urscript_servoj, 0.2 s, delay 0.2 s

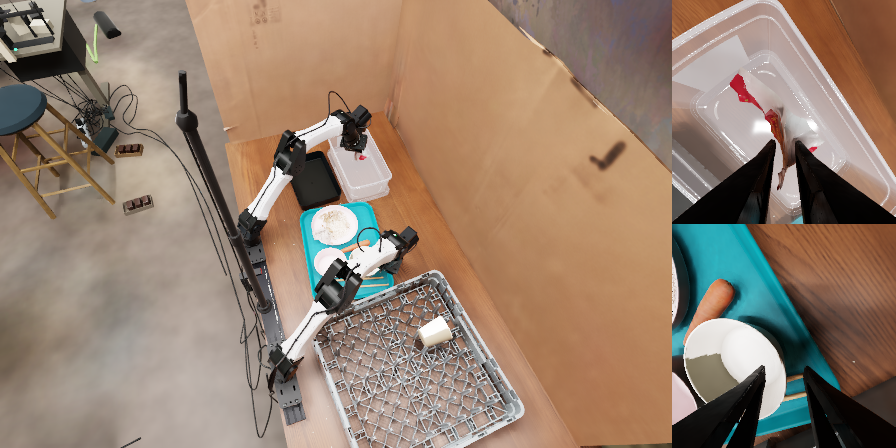R joints 25 139 118 -66 -14 -23, 427 -4 56, -2 26 -97, 75 -63 -19, 36. L joints 25 140 131 -58 -3 -29, 517 494 120, 34 20 -92, 77 -61 16, 22. Camera 91 -505 1277, 16 50 -85, 95 -31 0
servoj([0.4422, 2.4276, 2.0636, -1.1465, -0.2460, -0.3955]) # right
rq_move(151) # right
servoj([0.4397, 2.4350, 2.2850, -1.0090, -0.0453, -0.5083]) # left
rq_move(191) # left

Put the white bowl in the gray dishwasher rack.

servoj([0.4437, 2.4401, 2.0054, -1.0919, -0.2424, -0.3920]) # right
rq_move(255) # right
servoj([0.4377, 2.5677, 2.3556, -1.0404, -0.0517, -0.4975]) # left
rq_move(255) # left
